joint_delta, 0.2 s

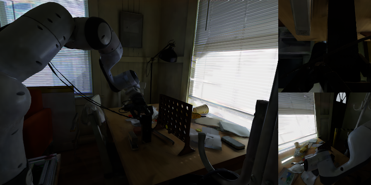R joints 37 45 3 -87 -38 86 149, 516 216 122, -5 -82 -57, 100 -7 1, 53. Camera 188 -392 430, 41 89 -21, 91 -42 2

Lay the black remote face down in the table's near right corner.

R486438502458509515475460
